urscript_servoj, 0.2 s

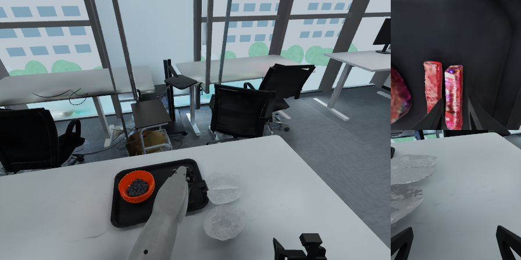R joints 31 -3 -2 126 -5 -27 0, 441 -235 139, 92 1 -38, 0 -100 -3, 89. L joints 24 3 -18 -73 -81 33 81, 668 113 28, 22 3 -98, -93 -29 -22, 25. Torso joints -242. Base. Camera 154 58 775, 81 0 -58, 0 -100 0
servoj([0.5482, -0.0535, -0.0301, 2.1931, -0.0881, -0.4691, -0.0062]) # right
rq_move(3) # right
servoj([0.4131, 0.0545, -0.3125, -1.2656, -1.4191, 0.5765, 1.4191]) # left
rq_move(183) # left
set_torso([-0.242])
set_base([0.000, 0.000, 0.0000])

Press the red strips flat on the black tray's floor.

servoj([0.4129, 0.0522, -0.3112, -1.2556, -1.4169, 0.5752, 1.4095]) # left
rq_move(184) # left
set_base([0.000, 0.000, 0.0006])
